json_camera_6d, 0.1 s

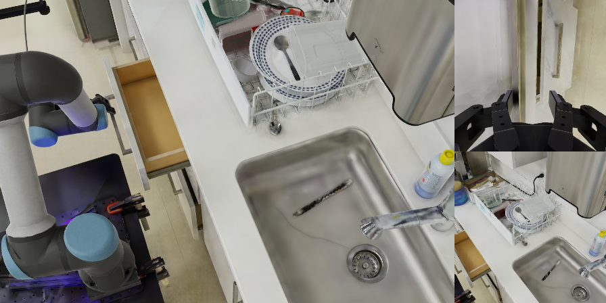R -397 -117 1850, 61 19 77, -72 55 43, 46. Camera 1419, 0 -50 -86
{"arm": {"position": [-0.397, -0.117, 1.850], "rotation": [0.342, 0.810, -0.477, -0.715, 0.554, 0.427], "gripper": 0.046}}

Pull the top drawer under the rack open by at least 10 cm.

{"arm": {"position": [-0.401, -0.116, 1.848], "rotation": [0.346, 0.808, -0.477, -0.714, 0.557, 0.425], "gripper": 0.046}}
